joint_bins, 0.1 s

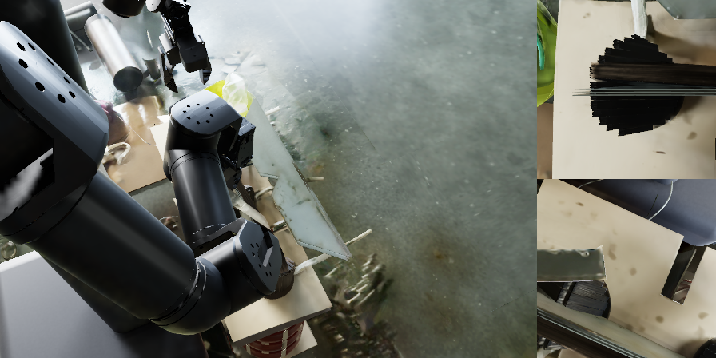R joints -31 -23 85 -106 44 56 75, 243 0 123, -7 9 -99, 91 41 -2, 26. L joints -16 65 -60 -121 -21 51 -55, 273 305 137, 0 0 -100, -100 0 0, 63. Camera 112 -522 974, 22 50 -84, 91 -41 0

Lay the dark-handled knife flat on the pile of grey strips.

128 130 123 133 126 130 124 0 128 128 128 128 128 128 128 173
